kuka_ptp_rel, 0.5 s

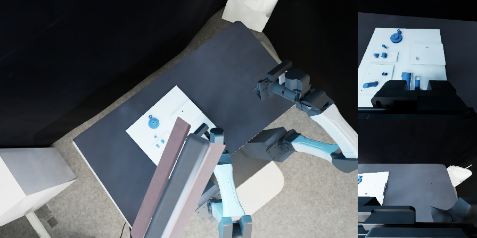R joints -1 72 71 -42 1 0, 332 -256 231, 74 -2 -67, -2 -100 0, 74. L joints -34 89 55 -25 -24 -34, 310 96 72, 62 8 -78, 11 -99 -1, 11. Camera 355 200 1075, 10 -8 -99, -62 -78 0

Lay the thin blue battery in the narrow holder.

L: PTP_REL {A1 1.02, A2 2.28, A3 -4.01, A4 6.76, A5 0.91, A6 0.74}
L: GRIP(0.0)
